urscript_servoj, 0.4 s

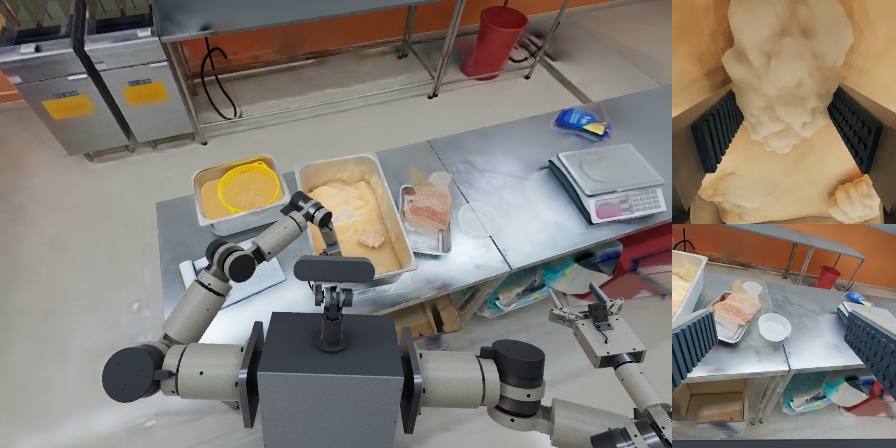R joints 158 27 136 119 117 -91 -151, 170 -523 442, 93 0 -36, 11 -96 26, 76. L joints -50 119 50 -22 22 -80 34, 407 -21 52, 5 -18 -98, 97 25 0, 49. Camera -183 1 1189, 56 0 -83, 3 -100 2
servoj([2.7604, 0.4641, 2.3759, 2.0702, 2.0426, -1.5797, -2.6347]) # right
rq_move(0) # right
servoj([-0.8723, 2.0855, 0.8682, -0.3899, 0.3766, -1.3946, 0.5892]) # left
rq_move(89) # left

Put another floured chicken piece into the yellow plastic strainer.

servoj([-0.8935, 2.0734, 0.8501, -0.4017, 0.3766, -1.4013, 0.5884]) # left
rq_move(109) # left
